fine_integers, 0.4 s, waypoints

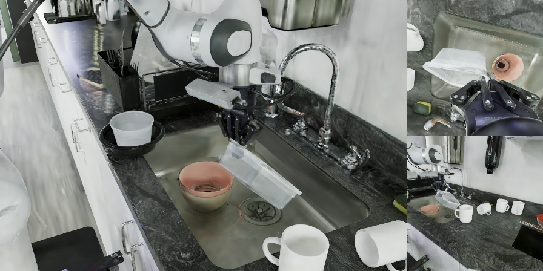R 511 153 232, -4 -11 -99, -20 97 -10, 8. Camera 86 -514 727, 39 77 -50, 89 -45 0
51129,15258,23195,3123,-30717,1592,831

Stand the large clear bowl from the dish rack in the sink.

53769,11287,18441,1449,-30755,2271,37
